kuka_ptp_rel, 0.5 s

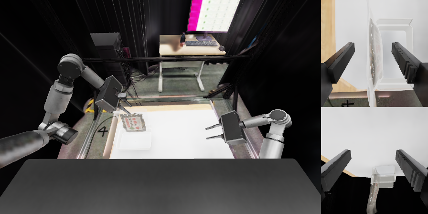R joints 113 -79 -66 -93 47 122 98, 419 -278 131, 11 63 -77, -99 17 1, 55. L joints -133 -82 125 -107 -56 112 26, 505 174 259, 0 -43 -90, -100 -3 1, 46. Torso joints 544. Base. Head 0 52. Camera 143 -1 738, 62 1 -79, 0 -100 -1

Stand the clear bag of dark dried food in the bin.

R: GRIP(54.9)
L: PTP_REL {A1 -2.12, A2 -0.17, A3 -0.52, A4 0.06, A5 -1.60, A6 1.70, A7 -1.29}
